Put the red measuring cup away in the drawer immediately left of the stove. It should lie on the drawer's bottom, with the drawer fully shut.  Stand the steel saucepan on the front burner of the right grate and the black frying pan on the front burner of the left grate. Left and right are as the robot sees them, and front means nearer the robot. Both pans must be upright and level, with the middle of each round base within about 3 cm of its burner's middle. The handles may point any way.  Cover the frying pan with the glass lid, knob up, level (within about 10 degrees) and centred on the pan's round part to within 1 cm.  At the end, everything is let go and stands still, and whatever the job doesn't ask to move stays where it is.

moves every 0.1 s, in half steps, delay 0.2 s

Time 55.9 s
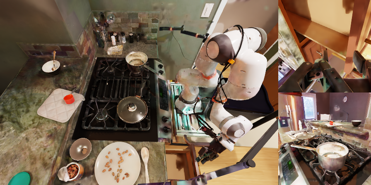C555 R588723275440566456578561485051e598583364

R416462539512508501500
R430470540512506501500
R438476540512506503500
R445482540510504502500
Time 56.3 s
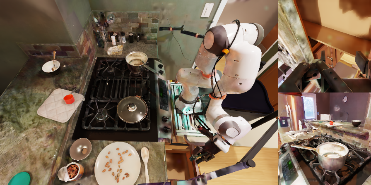C555 R578717275439569461578559482056e597581370

R451486539510502502500
R453490540510502502500
R453490540512502503500
R453490538512502503500
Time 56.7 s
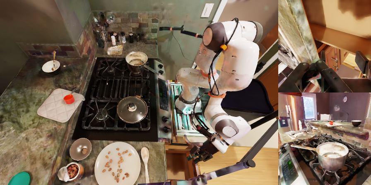C555 R575714275438569463578559480056e597581373

R455490538510502502500
R462492536510500502500
R466494537509500504500
R470498536509500504500
